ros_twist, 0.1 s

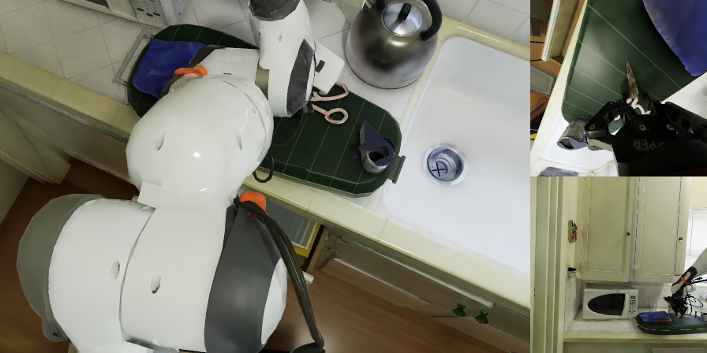R 602 -106 88, 5 -18 -98, 95 33 -1, 42. Camera 171 -82 997, 28 3 -96, 12 -99 0

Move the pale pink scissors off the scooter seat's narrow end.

twist: {linear: {x: 0.000, y: 0.000, z: 0.000}, angular: {x: 0.00, y: 0.00, z: 0.00}}
gripper: {position: 0.042}
